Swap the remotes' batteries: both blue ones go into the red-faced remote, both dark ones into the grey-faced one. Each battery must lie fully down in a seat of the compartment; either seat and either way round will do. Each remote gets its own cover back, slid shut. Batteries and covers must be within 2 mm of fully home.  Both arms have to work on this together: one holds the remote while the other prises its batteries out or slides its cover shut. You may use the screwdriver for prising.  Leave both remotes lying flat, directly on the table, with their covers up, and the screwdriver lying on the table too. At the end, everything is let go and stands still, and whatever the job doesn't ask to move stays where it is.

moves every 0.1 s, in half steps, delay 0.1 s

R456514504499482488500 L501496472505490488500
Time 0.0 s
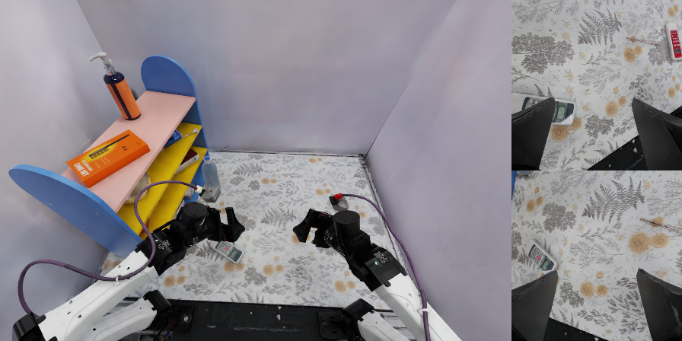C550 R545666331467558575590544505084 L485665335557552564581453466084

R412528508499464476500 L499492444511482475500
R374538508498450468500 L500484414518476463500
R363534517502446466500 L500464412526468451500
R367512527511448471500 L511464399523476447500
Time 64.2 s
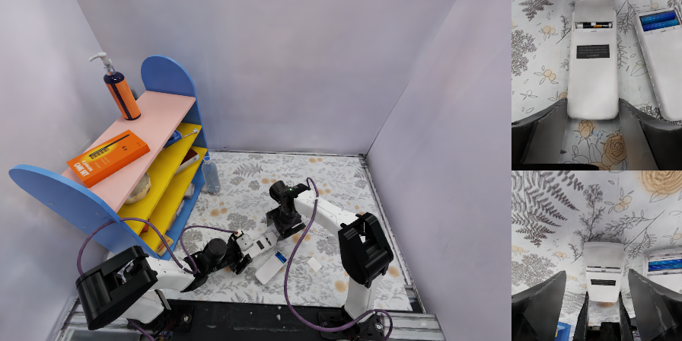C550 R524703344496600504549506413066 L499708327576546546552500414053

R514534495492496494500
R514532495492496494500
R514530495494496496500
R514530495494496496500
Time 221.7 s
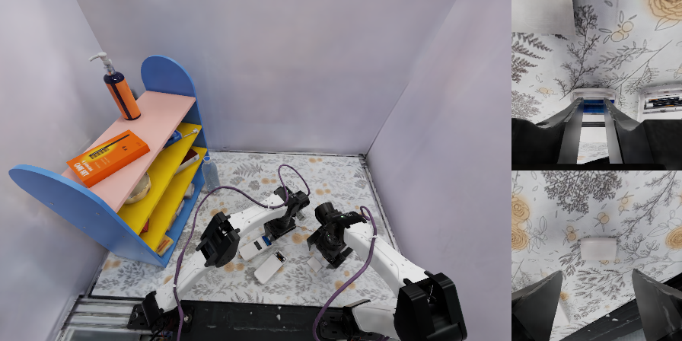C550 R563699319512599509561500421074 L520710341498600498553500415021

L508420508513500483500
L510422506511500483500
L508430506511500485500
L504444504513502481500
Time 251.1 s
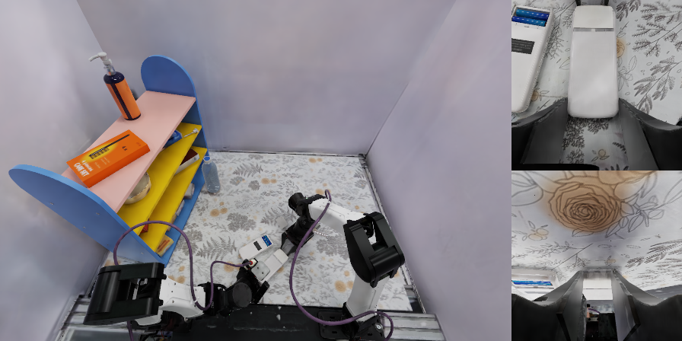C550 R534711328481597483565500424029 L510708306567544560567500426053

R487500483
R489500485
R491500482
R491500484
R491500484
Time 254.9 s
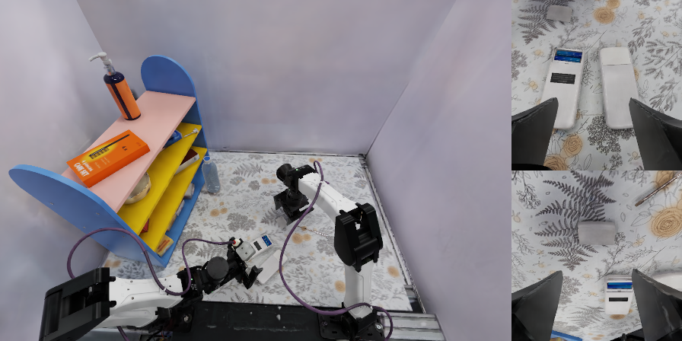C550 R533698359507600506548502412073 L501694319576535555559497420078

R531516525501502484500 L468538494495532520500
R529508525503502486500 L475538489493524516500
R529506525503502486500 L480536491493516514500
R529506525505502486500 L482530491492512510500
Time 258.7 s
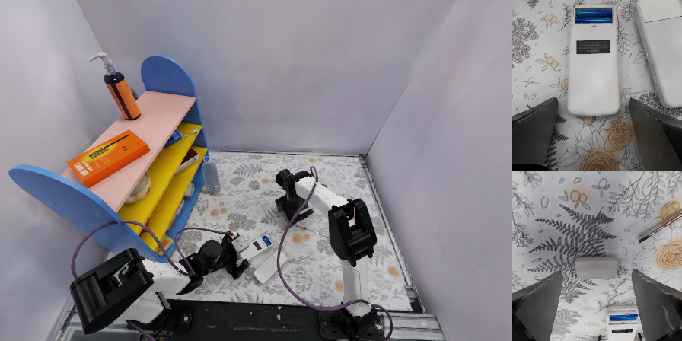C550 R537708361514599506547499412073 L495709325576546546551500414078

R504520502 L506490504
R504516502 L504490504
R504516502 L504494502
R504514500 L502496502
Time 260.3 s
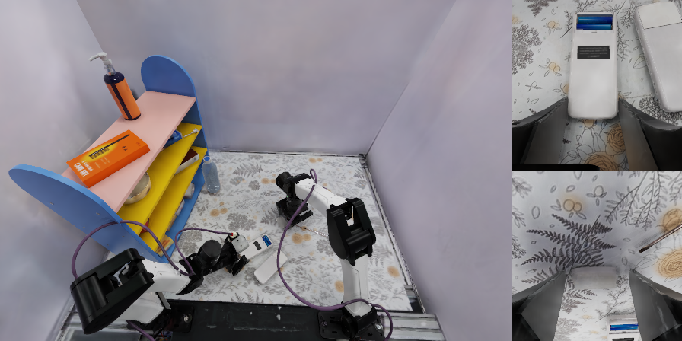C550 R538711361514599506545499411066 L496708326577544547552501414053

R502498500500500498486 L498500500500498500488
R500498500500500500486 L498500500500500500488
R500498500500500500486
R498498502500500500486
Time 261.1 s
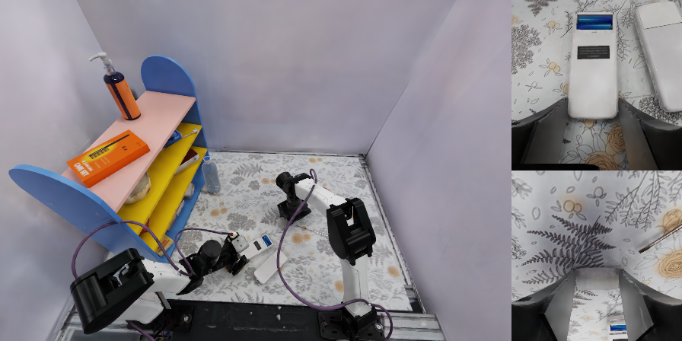C550 R538711361514599506545499411046 L496708326577544547552501414053

R498474506508500504490
R496462508510500504490
R494450510514500505490
R495438512516500507490
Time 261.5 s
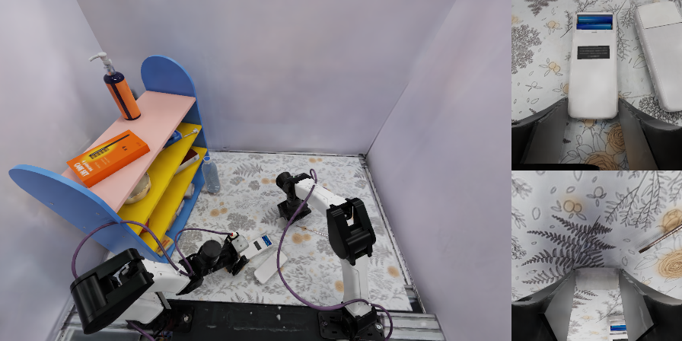C550 R538711361514599506545499411046 L496708326577544547552501414053

R495428514520500509490
R489424515521500511490
R485428511521500513490
R465444484515496519490
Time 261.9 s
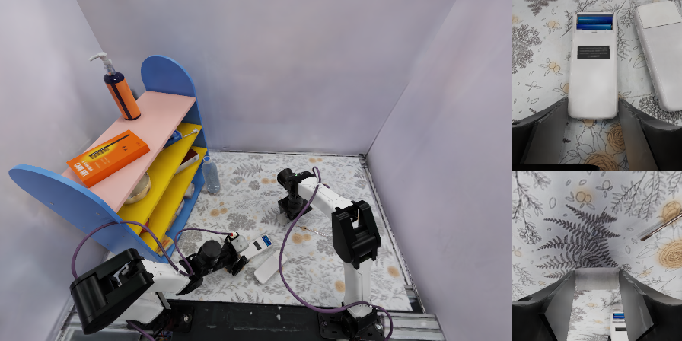C550 R537705362512599512545505411046 L496708326577544547552501414053

R446456459509494524490
R435468443505492528490
R421478432503488530490
R423486434504488532490
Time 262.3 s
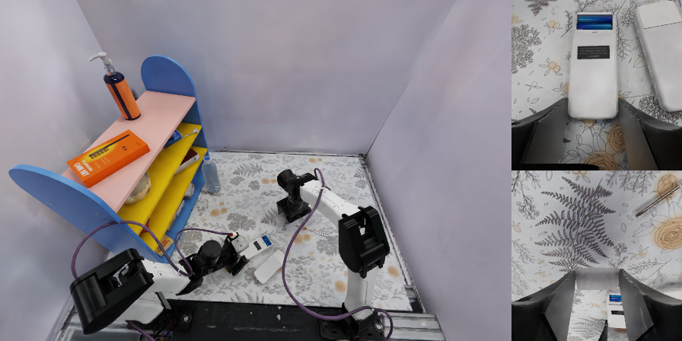C550 R532701356505599514546511412046 L496708326577544547552501414053

R431486439503488530490
R438484451503490528490
R453480472505494524490
R465490478501496516490
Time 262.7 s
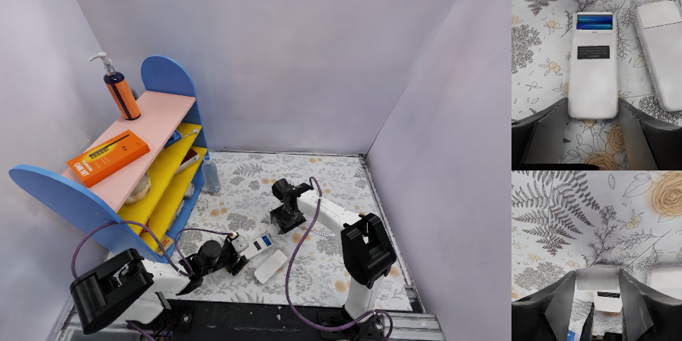C550 R525702347496599513549513414046 L496708326577544547552501414053

R477498481499496512490
R481506477496496508490
R483508475496496506490
R485512479496496506490
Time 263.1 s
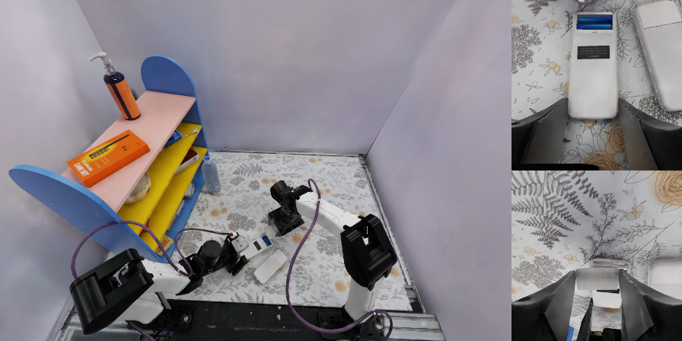C550 R524702346495599512549513414046 L496708326577544547551501414053

R485514483494496506490
R487518487494496504490
R489520487492496504490
R489522487492498504490
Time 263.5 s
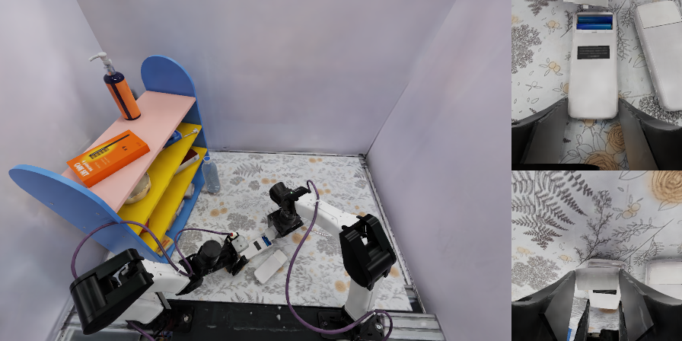C550 R524704345496599510550511414046 L496708326577544547551501414053

R487514489494496504490
R488506491496498506490
R488504491498498506490
R488502491498496506490
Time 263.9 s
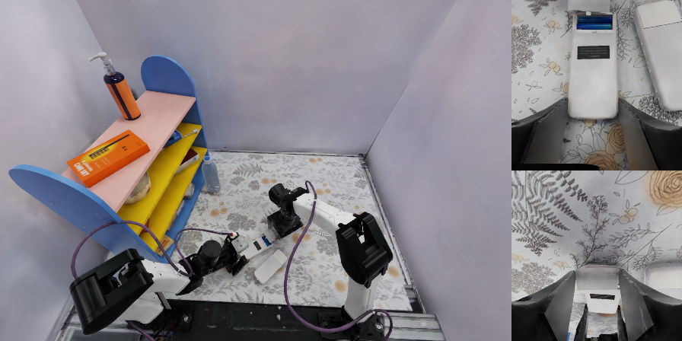C550 R524706345496600509549509414046 L496708326577544547551501414053

R488502491498496506490
R490502490498496506490
R492502492
R496502494
hold
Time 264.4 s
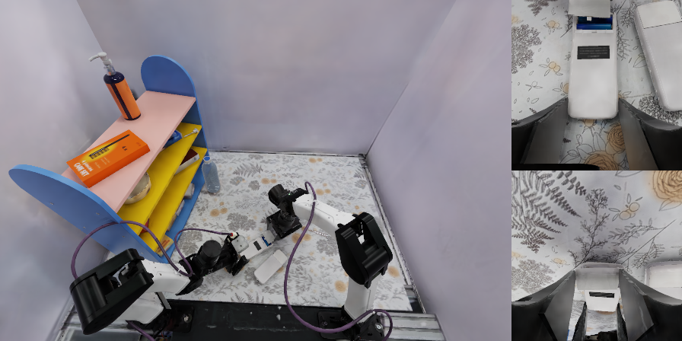C550 R522706344494600507550509414046 L496708326577544547551501414053

hold
hold
hold
hold
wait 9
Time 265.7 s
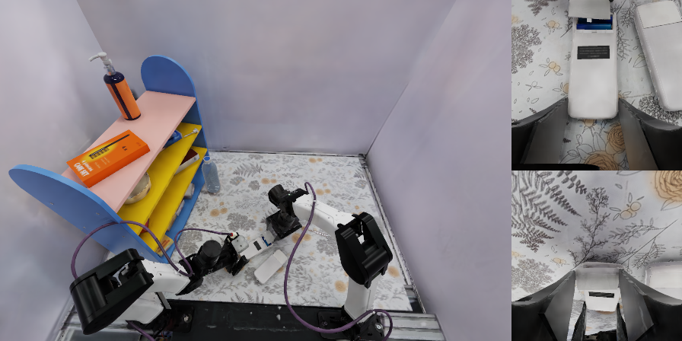C550 R522706343494600507550510414046 L496708326577544547551501414053

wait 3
R502504498
R502510498498502498490
R502514496496500496490
R500518500
R500516500
R500516500
R500516500
R500516500
R500516500
R502516500
R502514502
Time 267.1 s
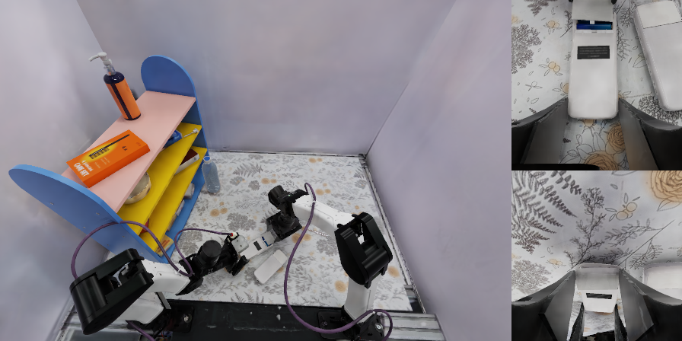C550 R522707343494600506551508414046 L496708326577544547551501414053

R502508498
R504504494
R505500488
R507500482
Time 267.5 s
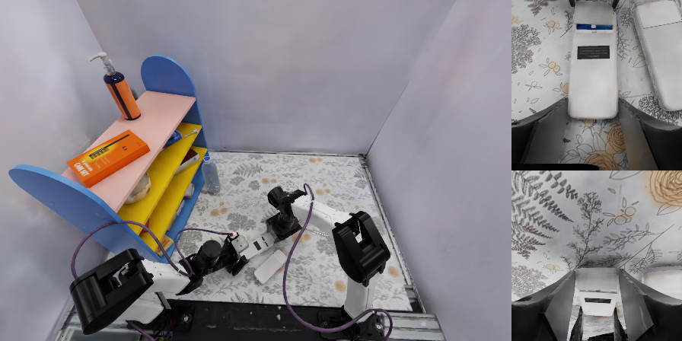C550 R523709342495600505551507414046 L496708326577544547551501414053

R507500482
R507500484
R507500486
R507500486
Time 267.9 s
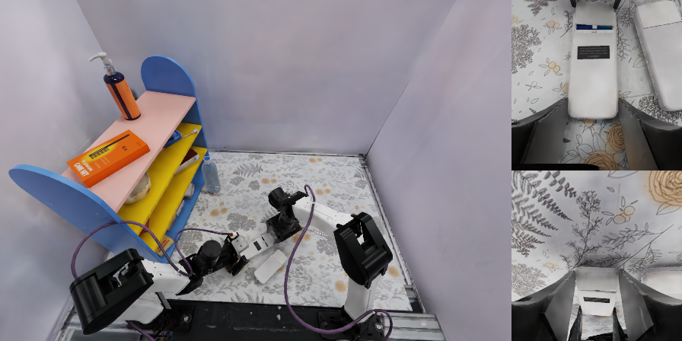C550 R523709342494600507551509414046 L496708326577544547551501414053

R507500486
R507500486
R507500486
R505500488
R506500490
R506502492
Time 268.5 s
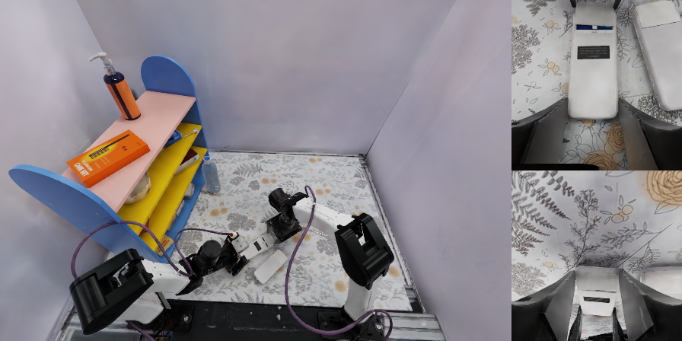C550 R523709341494600508551510414046 L496708326577544546551501414053

R506500494
R506500494
R506500494
R506500494496500498531
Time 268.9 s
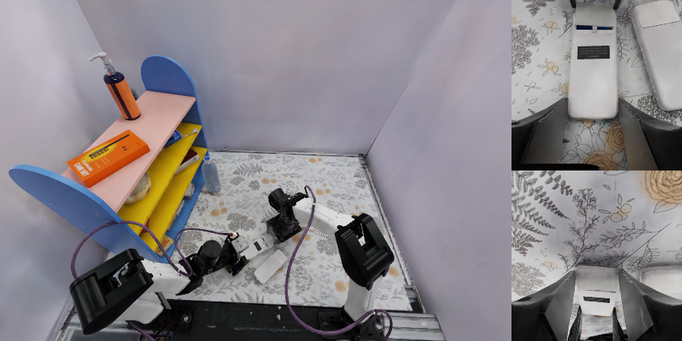C550 R523709341494600508550510414046 L496708325577544546551501414053

R504500496496500498531
R502500498498500498525
R495496512
R491496518506502504500
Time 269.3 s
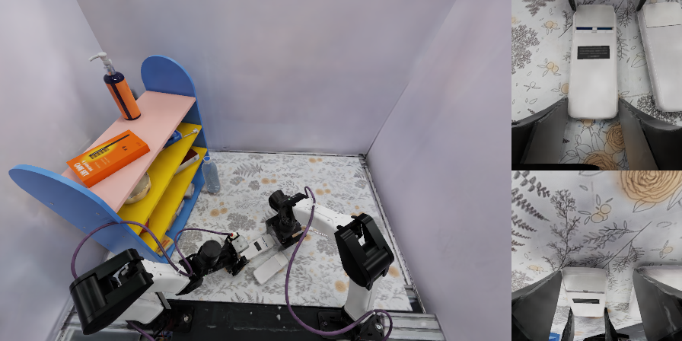C550 R524709338497600503551504414075 L496708325578544546551501414053

R491496518506502504500
R491496518506502504500
R489496523496500502500
R485498529488500501500
R491500528484500509500
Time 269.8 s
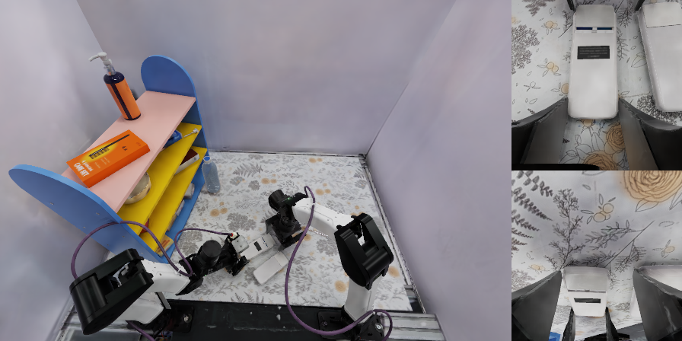C550 R523709341497600503551504414075 L496708325577544546551501414053

R503508512479498517500
R518508497475498523500
R518506497475498529500
R510508496479496527500
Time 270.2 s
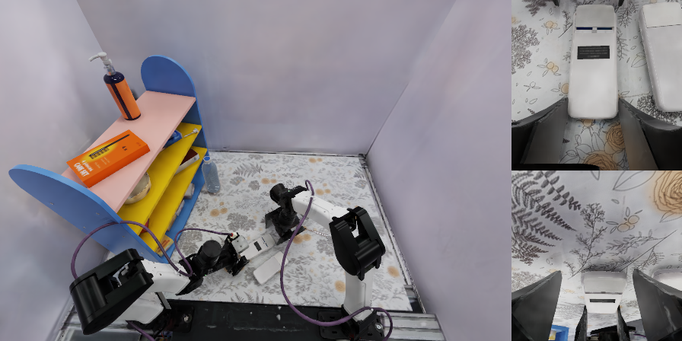C550 R524710344491600497550502413075 L496708325577544546551501414053

R506508496481496525500
R504508494483496523500
R502508494487498519500
R500504496491498514500
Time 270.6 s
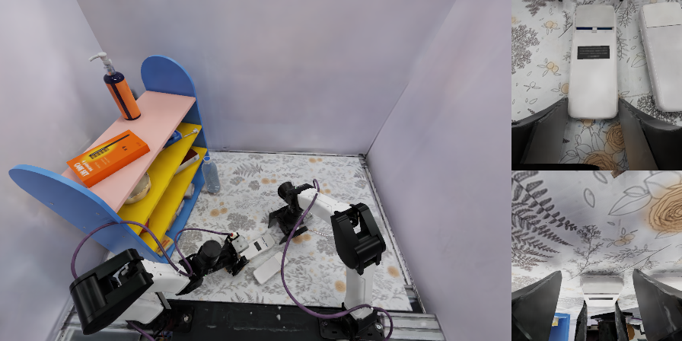C550 R526711345482598490550501413075 L496708325577544546551501414053

R498502494492498510500
R496502494494498508500
R498502494494498506500
R498502496494500506500
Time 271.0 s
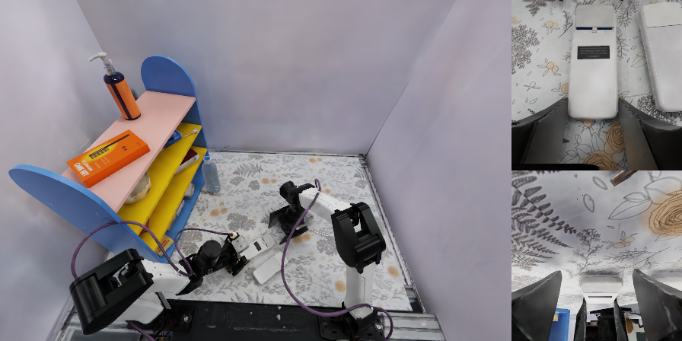C550 R526711345479597489550501413075 L496708325577544546551501414053

R500504496494500504500
hold
hold
hold
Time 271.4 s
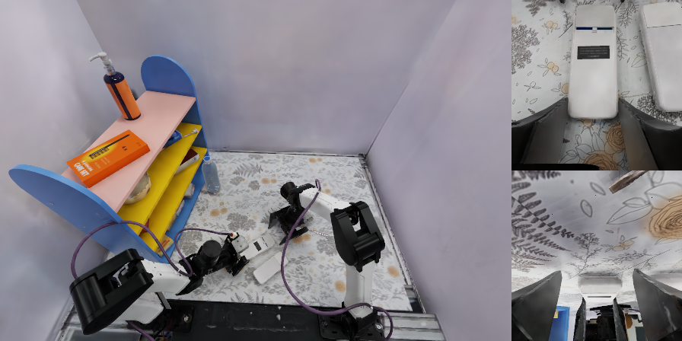C550 R526712344477596487550500413075 L496708326577544546551501414053

hold
hold
hold
hold
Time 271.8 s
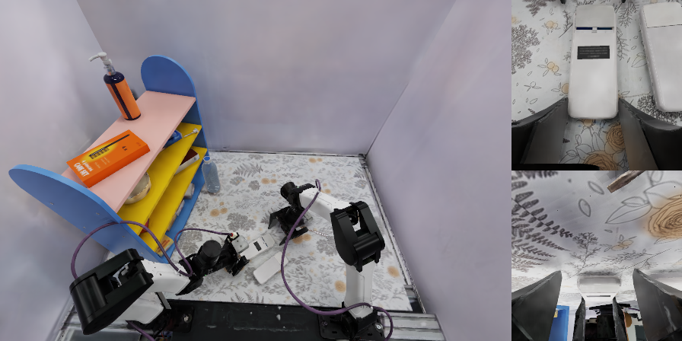C550 R526712344477596486550499414075 L496708326577544546551501414053

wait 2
R498498502502500500493
R498498502502500500493
R500498502502500500486
R500498502502500500486
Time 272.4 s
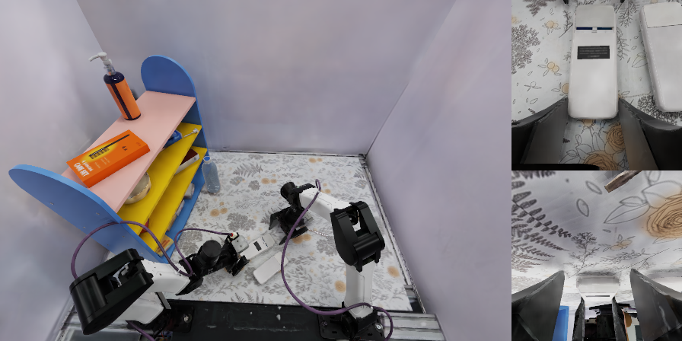C550 R526712344477596486550499414067 L496708326577544546551501414053

R500498502502500500486
R500498502502500500486
R498498502502500500486
R500498502502500500486
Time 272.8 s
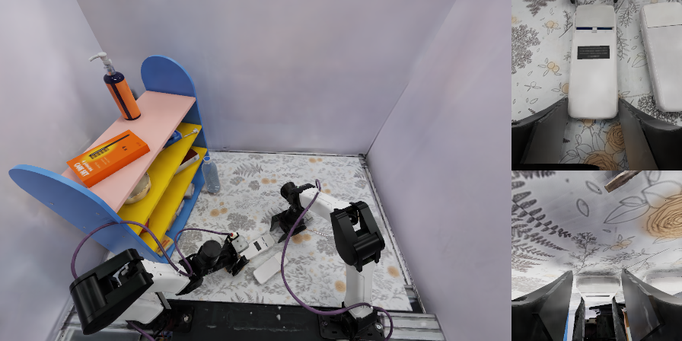C550 R526712344477596486550499414045 L496708326577544546551501414053

R500498502502500500486
R500498502502500500487
R500498502502500500492
hold
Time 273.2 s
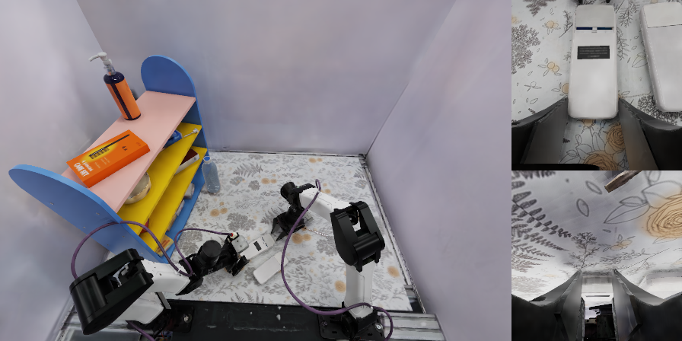C550 R526712344477596486550499414029 L496708326577544546551501414053

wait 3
R494498496
R490496492500502500500
R483496489
R481494487
R479496485
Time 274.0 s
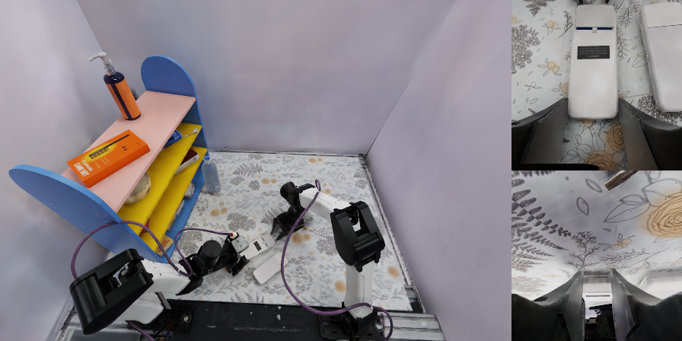C550 R525711343477596486550499414029 L496708326577544546551501414053

R479496483
R485498487
R485500485
R481498481
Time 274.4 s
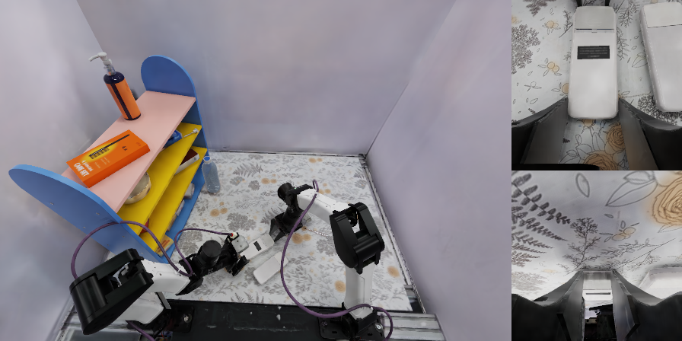C550 R524711343478597487550500413029 L496708326577544546551501414053

R481498481
R483498483
R485498485
R489498487496504504500
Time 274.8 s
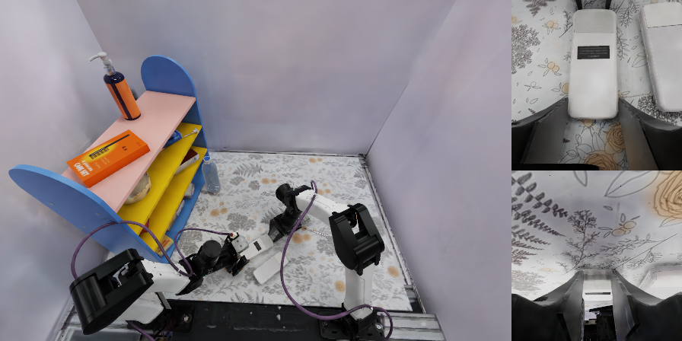C550 R523711342479597488550500413029 L496708326577544546551501414053

R489500487496504504500
R489500487496502504500
R489498489
R489498489
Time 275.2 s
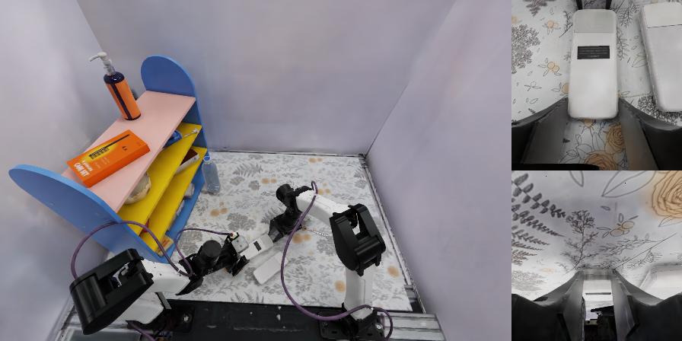C550 R523711342479597488549500413029 L496708326577544546551501414053

R489498489
R489498489
R490498490
R500500496
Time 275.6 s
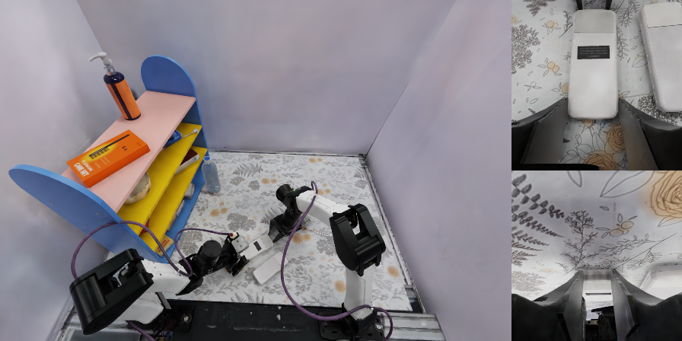C550 R523711342479597488548500412029 L496708326577544546551501414053

R510500502496496504500
R518500509
R527502517
R525502517
R523504513
R521494517502498500500
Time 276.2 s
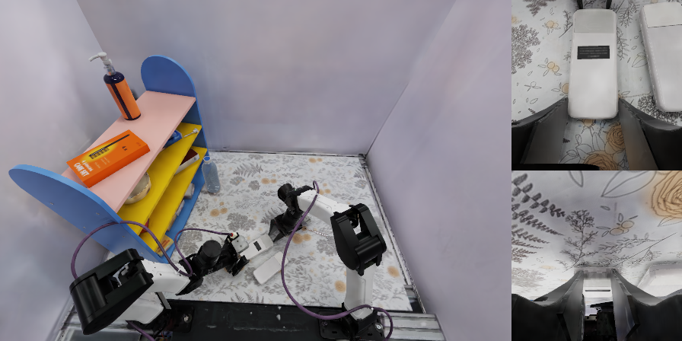C550 R523710342476596487549501413029 L496708326577544546551501414053

R519484519508500498500
R519474523512500499500 L500500500500500500526
R519464525514500499500 L500500500500500500526
R521458527518500499500 L500500500500500500522
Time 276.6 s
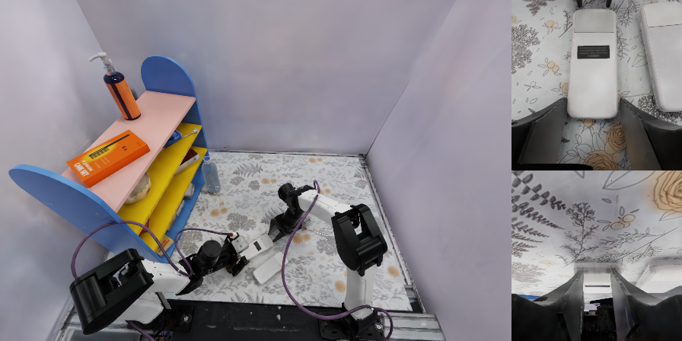C550 R522707342473595488550503413029 L496709325577544546551501414076

R521460527518500499500 L502496502
R521462527518500497500 L504482504504500496500
R523464527516500497500 L506472506506500492500
R531460517514500495511 L508460506510500490500
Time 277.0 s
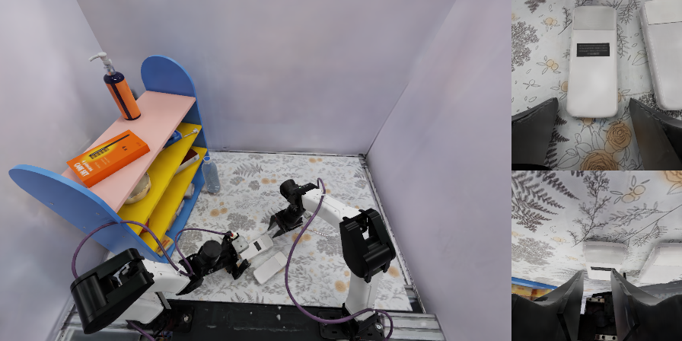C550 R521701343470595494549510414029 L495709325577545546551501414078

R538454504510500496511 L510448508511500485500
R546444492508500494529 L510446508513498485500
R553440483506500494521 L508448508511498485500
R557442479506502492535 L506452506511500485500
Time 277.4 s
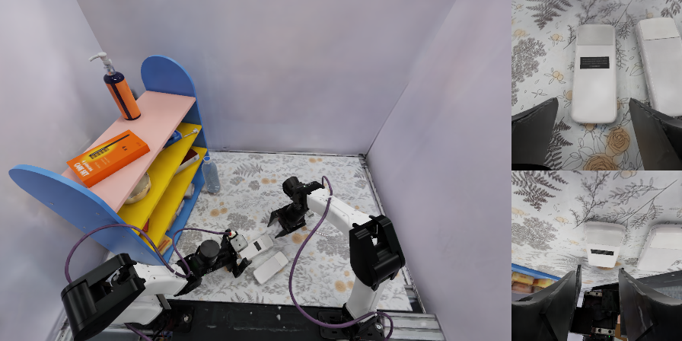C550 R523692340468595497549514414059 L497702327579538548551502414078

R559446479506502492522 L506450506511500485500
R549468488504502490515 L500456500506500492500
R542490498502500490500 L492460492502500496500
R536508506500500490500 L485454487
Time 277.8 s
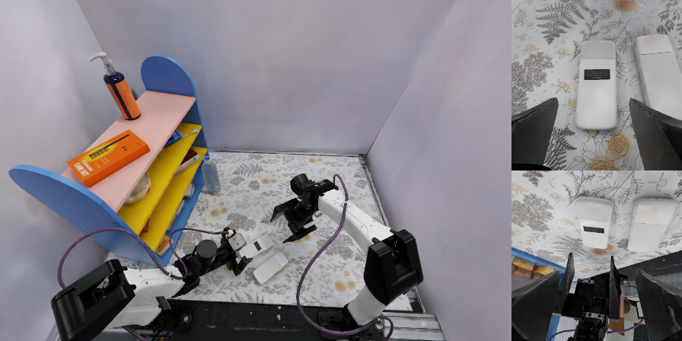C550 R526684336467595499549516414080 L497697327580533550552503414078

R533514512500500490500 L483452487
R531514517502502490500 L487464489
R531514517502502490500 L490474492
R527514517502502490500 L490486492496500504500
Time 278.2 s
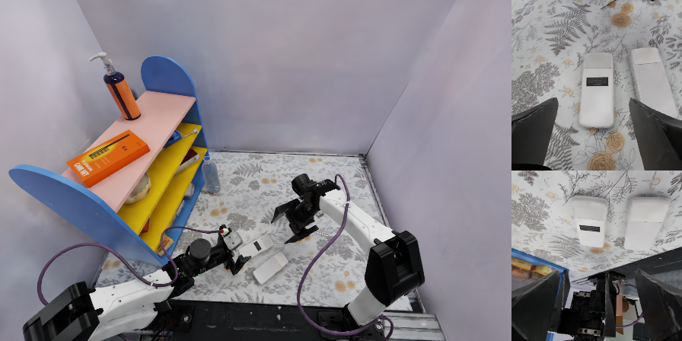C550 R527684336468595498549515414080 L495689326581530550552504414078

R521512513502500492500 L492484494
R510510508502498494500 L494476496500500498500
R504506506 L498472500
R500500504 L498472500502500496500
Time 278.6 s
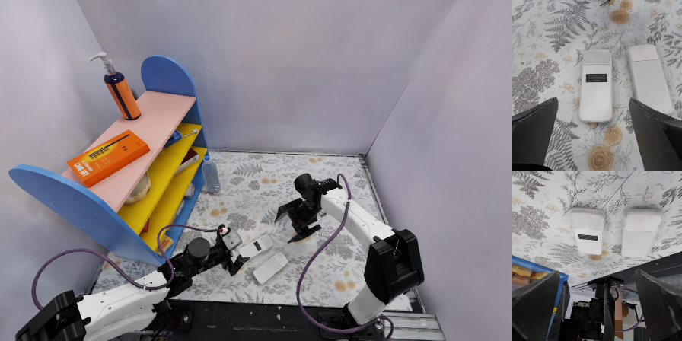C550 R530686337471596498550513414080 L494687324581532550552503414078

R498498504 L498472502
R498498504 L498472500504500494500
R496498504 L498476502504500494500
R496496504 L500480502
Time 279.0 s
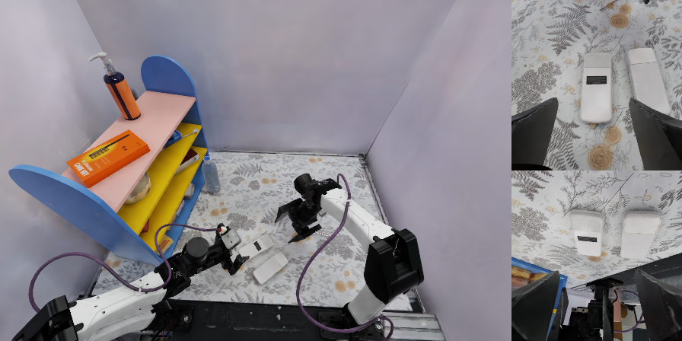C550 R530686337472596498550513414080 L494684324581531550552504414078

R496496504 L500486502
R496496504 L500488502
R498496504 L500488502
L500488504
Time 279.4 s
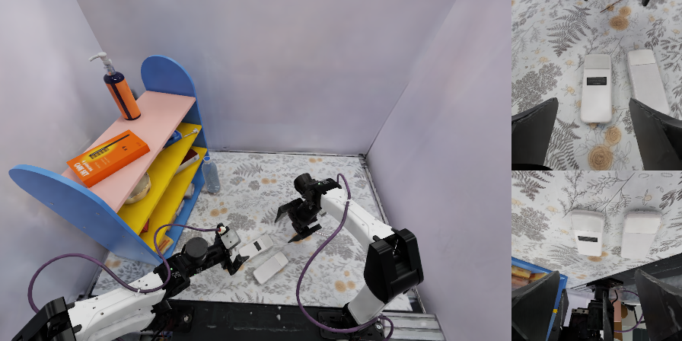C550 R530686337471596499550514414080 L494684324581530550552504414078

L500488502
L500490502
L502492500
L502494500
